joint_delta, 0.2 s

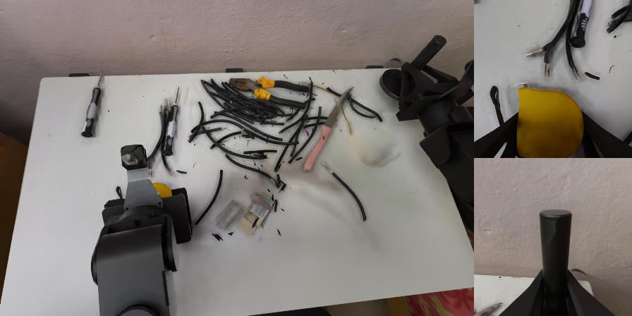R joints -33 34 46 -62 -51 -11 -12, 627 -316 76, 99 7 -8, 7 -100 1, 21. L joints 26 -27 -60 102 31 64 -65, 422 160 14, 50 6 -87, 11 -99 0, 60. Camera 329 79 459, 34 -12 -93, -9 -99 10

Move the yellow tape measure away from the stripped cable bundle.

R496470496563503526473495 L500500500500500500500495
